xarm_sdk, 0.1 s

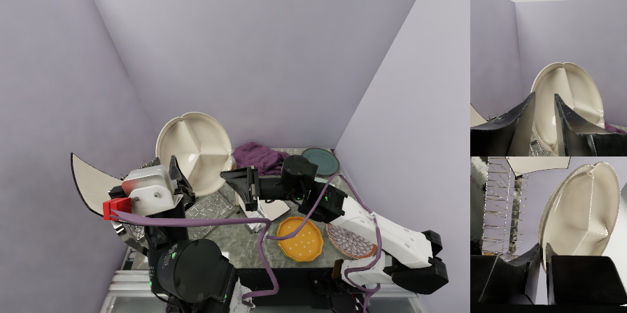R 178 108 485, 1 100 -4, -12 4 99, 9. L 115 212 630, 88 23 42, 24 -97 3, 28. Camera -101 72 880, 67 2 -74, 0 -100 -3
right.set_servo_cartesian([177.7, 107.7, 484.8, 92.6, 7.0, 179.9])
right.set_gripper_position(89)
left.set_servo_cartesian([115.2, 211.6, 630.3, 3.4, -65.1, -168.9])
left.set_gripper_position(268)

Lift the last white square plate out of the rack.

right.set_servo_cartesian([180.6, 77.4, 520.9, 86.4, 5.0, 174.0])
right.set_gripper_position(0)
left.set_servo_cartesian([87.1, 223.3, 608.7, 5.6, -69.7, -167.7])
left.set_gripper_position(266)
